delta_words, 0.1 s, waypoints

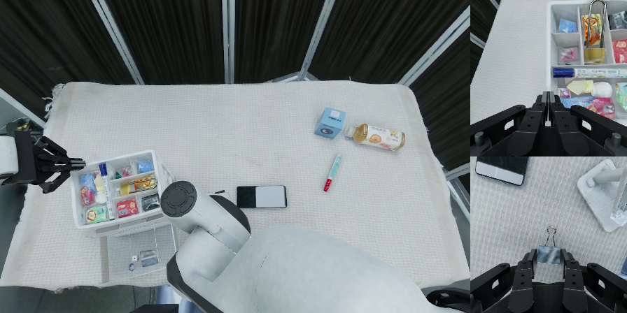R -72 779 82, 8 100 -4, 27 -6 -96, 30. L -377 588 206, 42 85 32, 22 24 -94, 1. Camera 851, 1 93 36, 100 -1 0

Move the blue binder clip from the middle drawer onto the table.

R left 6 down 38 away 5 tipnear 1 cw 2 tipleft 1 close 30 L left 1 down 4 near 4 tipnear 1 close 1
